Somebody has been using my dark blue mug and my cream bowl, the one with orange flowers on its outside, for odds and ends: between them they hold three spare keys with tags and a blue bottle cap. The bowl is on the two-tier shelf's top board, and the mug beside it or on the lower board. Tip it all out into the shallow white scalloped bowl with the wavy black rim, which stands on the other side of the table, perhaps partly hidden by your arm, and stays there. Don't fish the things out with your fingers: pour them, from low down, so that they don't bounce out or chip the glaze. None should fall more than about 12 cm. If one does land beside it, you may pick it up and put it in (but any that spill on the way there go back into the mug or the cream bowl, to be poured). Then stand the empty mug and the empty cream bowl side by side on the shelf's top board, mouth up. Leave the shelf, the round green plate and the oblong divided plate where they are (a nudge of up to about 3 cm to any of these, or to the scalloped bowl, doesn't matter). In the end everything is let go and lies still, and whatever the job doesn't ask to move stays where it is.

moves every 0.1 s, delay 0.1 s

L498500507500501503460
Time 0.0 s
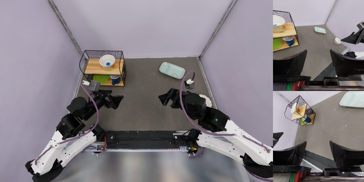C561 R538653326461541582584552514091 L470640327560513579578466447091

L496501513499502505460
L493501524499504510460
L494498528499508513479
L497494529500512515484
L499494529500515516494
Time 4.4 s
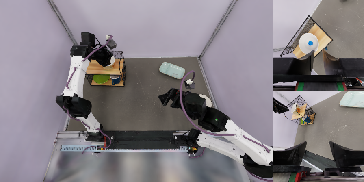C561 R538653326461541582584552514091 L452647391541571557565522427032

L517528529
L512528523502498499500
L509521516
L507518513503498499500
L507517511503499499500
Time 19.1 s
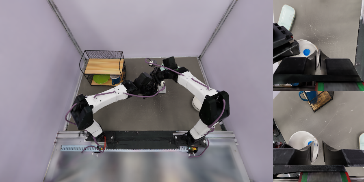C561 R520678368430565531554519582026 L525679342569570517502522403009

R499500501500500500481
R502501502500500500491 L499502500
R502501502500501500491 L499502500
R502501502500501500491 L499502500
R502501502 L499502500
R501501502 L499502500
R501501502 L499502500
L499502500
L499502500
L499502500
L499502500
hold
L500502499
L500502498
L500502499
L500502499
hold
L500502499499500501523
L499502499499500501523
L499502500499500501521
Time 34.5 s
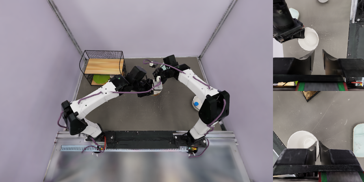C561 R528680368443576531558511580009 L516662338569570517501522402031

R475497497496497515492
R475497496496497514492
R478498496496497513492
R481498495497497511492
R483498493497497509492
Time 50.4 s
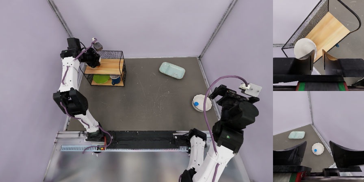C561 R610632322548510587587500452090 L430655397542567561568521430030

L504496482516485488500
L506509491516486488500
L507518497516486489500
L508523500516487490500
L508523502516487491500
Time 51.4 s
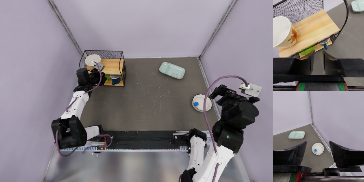C561 R610632322548510587587500452090 L439674378538542583588512454030

L504513500516487492500
L503512499516487492500
L502510499516487492500
L501507499515487492500
L501506499514488492500
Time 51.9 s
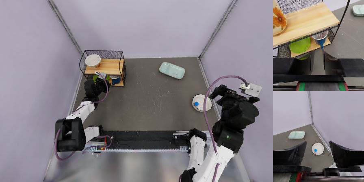C561 R610632322548510587587500452090 L443686374533531589592508463030

L500506499513488492500
L500509498512488492500
L498504499510490494500
L497501500509491495500
L496497501508492496500
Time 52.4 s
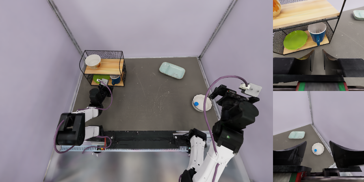C561 R610632322548510587587500452090 L445693371528523593595503470030

L498502499506493497500
L498506497503494497500
L497506497503495498500
L497505497502495498500
L497506496502495498500
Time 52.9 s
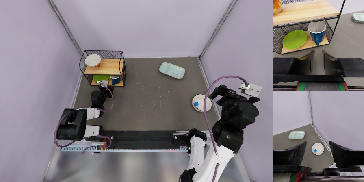C561 R610632322548510587587500452090 L446695370527519594596502472030

L498507496502495498500
L497506496502495498500
L496503497502495499500
L496498499503495499500
L496497499503496499500
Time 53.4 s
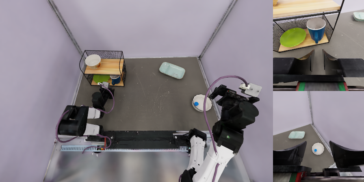C561 R610632322548510587587500452090 L447698369526520594596500473030

L496498499502496499500
L495499499502496499500
L496500499501496499500
L497500499
hold
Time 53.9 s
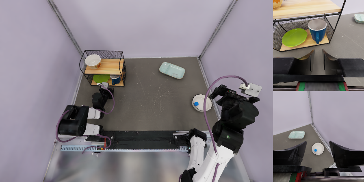C561 R610632322548510587587500452090 L446697369524517596597500476030

hold
hold
hold
L501502500
L501504505501502500500
L501507511502503500500
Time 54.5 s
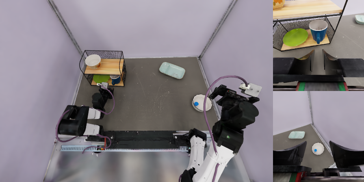C561 R610632322548510587587500452090 L446697369522517596597500477030

L501508520503503500500
L502501527506504500500
L501488527509503499500
L501482527510502499500
L502483524508502500500
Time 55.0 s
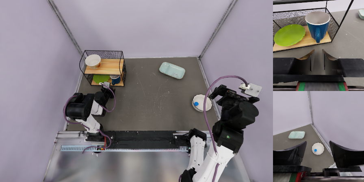C561 R610632322548510587587500452090 L447704374525520595597499475030

L503488523506502500500
L502492519504502500500
L502494515503502500500
L503494514503502500500
L504493515503502500500
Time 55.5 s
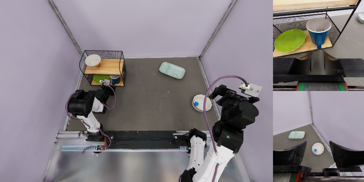C561 R610632322548510587587500452090 L447703379525517595597499475031

L503493515503501500500
L503494515
L503495512
L502495509
L502494507
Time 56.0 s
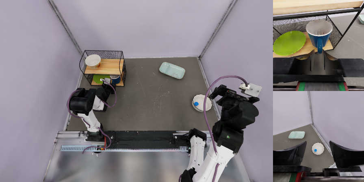C561 R610632322548510587587500452090 L448703382525516596597499475031

L501493507
L501493507
L501493507
L501495506
L501497503
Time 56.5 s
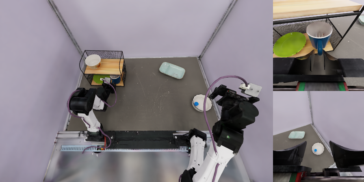C561 R610633322548510587587500452090 L448702384525514596597500475031

hold
hold
hold
L501501500500501501470
L500501499500501501470
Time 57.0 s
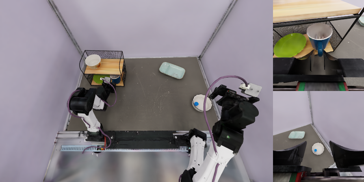C561 R610633322548510587587500452090 L448701384525514596597500475031

L500501499500501500481
L499501500500500500488
L499501500500500500488
L499501500500500500488
L499496499
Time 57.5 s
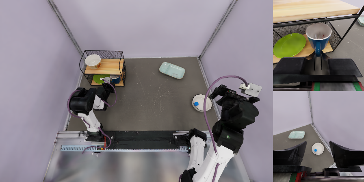C561 R610633322548510587587500452090 L448701384526514596597500474013

L499491499
L499487491
L499483484
L499484485
L499485490
L500486498503500500490
L500487499504500500490
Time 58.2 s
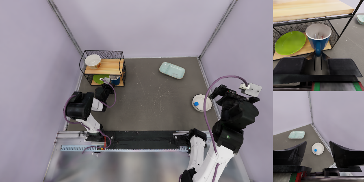C561 R610633322548510587587500452090 L448700381526518595597499474013

L500487500504500500490
L500487500504500500490
L500487500504500500490
L500488500504500500490
L500488501505500500490
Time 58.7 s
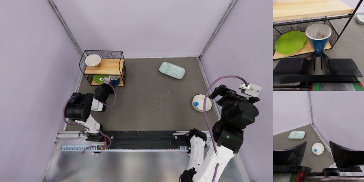C561 R610633322548510587587500452090 L448700380526519595597499474013

L500489503505500500490
L500490503505500500490
L500490503505500500490
L500490503504500500490
L500492503504500500490
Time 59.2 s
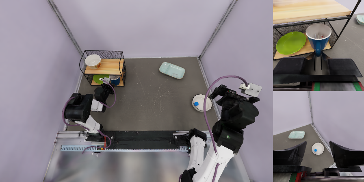C561 R610633322548510587587500452090 L448699380526518595597499474013

L500495502
L500496502
hold
hold
L500503500
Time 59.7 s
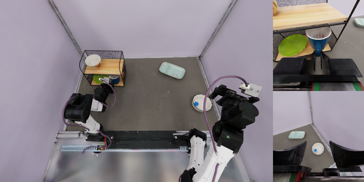C561 R610633322548510587587500452090 L448696381526513596597500474013

L500503500
L500503500
L500503500
L500503500
L500503500
L500503500
L500502500
L501503493497505500490
L502504485495509500490
L501503479495513500490
L498502476494514501490
L497502475495515501490
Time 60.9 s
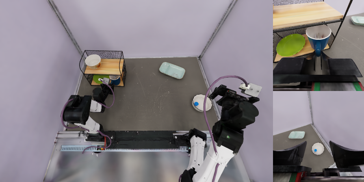C561 R610633322548510587587500452090 L448696378532515593594500467013

L499504475494516501490
L501508473493518500490
L503510472492519500490
L505510471492520500490
L506509471491520500490
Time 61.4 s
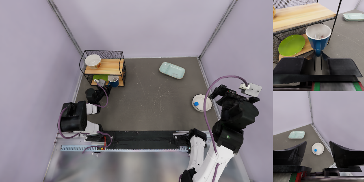C561 R610633322548510587587500452090 L445694372546516587589501453013

L509507472492522499490
L511506474492523499490
L515502478493525498490
L518498480494526498490
L524495480494528497490
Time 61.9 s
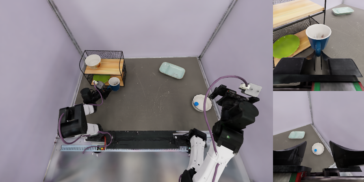C561 R610633322548510587587500452090 L446695366563520575577501436013

L529495479493529496490
L537496478491529495490
L543497476489528495490
L550500475487524494490
L552503474485520494490
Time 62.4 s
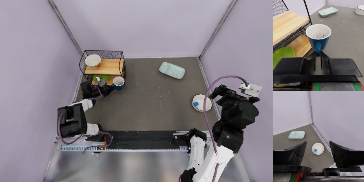C561 R610633322548510587587500452090 L454689365580521556556505418013

L551505475483515494490
L549504477482511494490
L546503480482508496490
L543502484483505497490
L542501485484504498490
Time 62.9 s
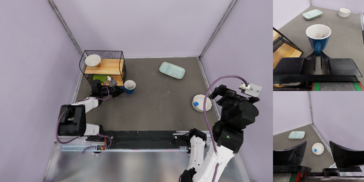C561 R610633322548510587587500452090 L474689358590522537539496408013

L542500487484503498490
L542499488485503499490
L543499488485503499490
L542499488485503499490
L542499488486503500490
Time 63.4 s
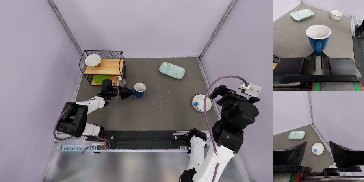C561 R610633322548510587587500452090 L492688352593525527531487406013

L542499489486503500490
L542498489487503500490
L543498489487503500490
L542497489487503500490
L543497489487503501490
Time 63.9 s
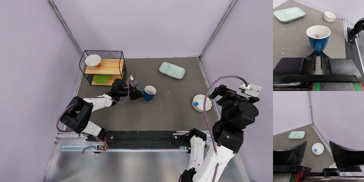C561 R610633322548510587587500452090 L509688347595527517524477406013

L543496489488503501490
L543497489488503501490
L542499487487503501490
L542501487486503502490
L542501486487503502490
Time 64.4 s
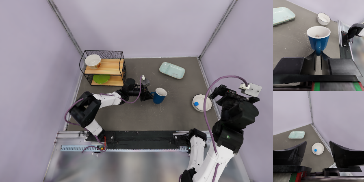C561 R610633322548510587587500452090 L525686343596527509517470406013

L543499487487503502490
L542499486487503502490
L542501486487503503490
L541502485486503503490
L541503484486503504490
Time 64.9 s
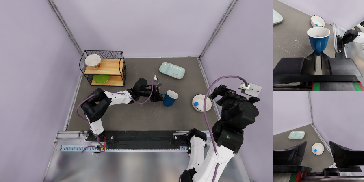C561 R610633322548510587587500452090 L544685337597526500510462408013

L540503484486504504490
L540503484486504505490
L541502484486504505490
L541503484486504505490
L540503483486504505490
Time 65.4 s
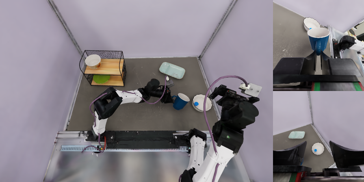C561 R610633322548510587587500452090 L560685333597525492504455411013

L539504482486504505490
L539504482486504506490
L539503482486504506490
L539502482487504506490
L525503486489502506490
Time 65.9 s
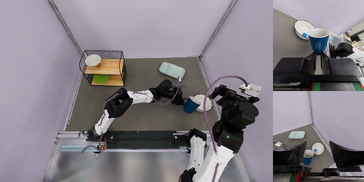C561 R610633322548510587587500452090 L579685328596523483498447415013

L522503487489502506490
L519504488489502506490
L522502490490502506490
L515502489491502506490
L512501488491502506490
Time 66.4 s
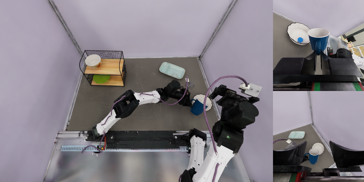C561 R610633322548510587587500452090 L589685326595522480496442419013

L509500489492502505490
L510499490493502504490
L509499491493502504490
L508499491494502504490
L507499490494502504490
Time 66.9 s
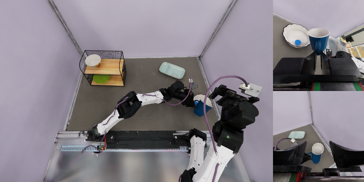C561 R610633322548510587587500452090 L594686324595522478495440420013

L507499490494502504490
L506499490494502504490
L504499491494502504490
L501499492494502505490
L499499493495502505490
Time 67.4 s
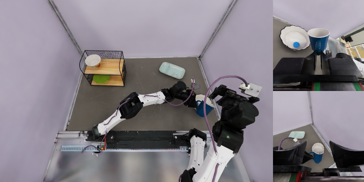C561 R610633322548510587587500452090 L597685323595521477494439421013

L498498493495502504490
L498499493495502504490
L498499493495502504490
L498499493495502504490
L498499494497502503490
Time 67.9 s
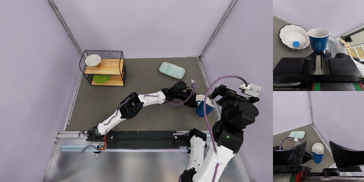C561 R610633322548510587587500452090 L598686323595522476495438422013

L498501494498502502490
L499502496
L499501498
hold
L500499501
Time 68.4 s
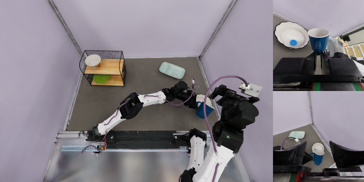C561 R610633322548510587587500452090 L597686321593524474495435424013

L500499502
L500498502
L500498502
L500498501
L500499501
hold
L500499502
L501498502495497501490
L501498502490494503490
L501497502483491506490
L502497503478489508490
L502497505476487509490
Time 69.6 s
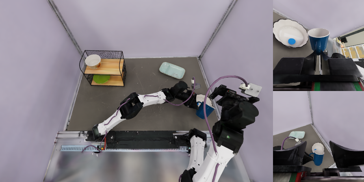C561 R610633322548510587587500452090 L597685321593524474498430429013

L502498505476486510490
L502498506475486510490
L503498506475487510490
L504497506475488509490
L505498507474488508490
